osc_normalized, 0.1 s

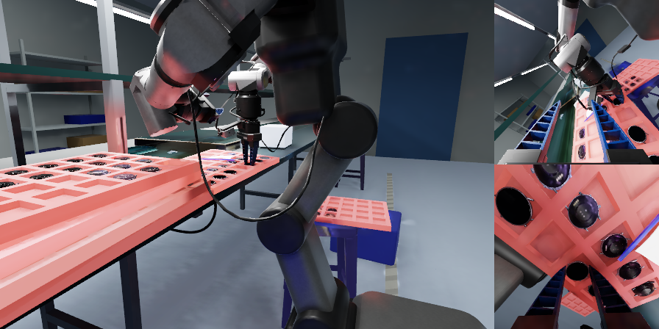R 185 -133 27, 1 -1 -100, 71 -70 2, 43. L 240 35 237, -1 -100 1, -75 0 -67, 60. Camera -201 862 245, 36 -91 -21, -93 -37 0

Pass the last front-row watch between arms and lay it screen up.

[0.007, -0.003, -0.001, -0.005, -0.012, -0.014, -0.10, 0.000, 0.000, 0.000, 0.000, 0.000, 0.000, -0.18]
